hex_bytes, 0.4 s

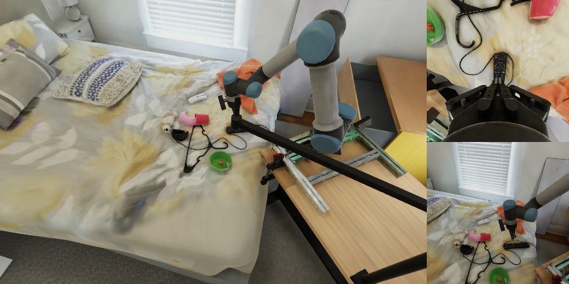R 136 951 965, 20 98 3, -17 1 98, 1. Camera 1056, 0 77 63, 100 0 0

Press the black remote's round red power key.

A1E7AA9BE81B5BA864FFF
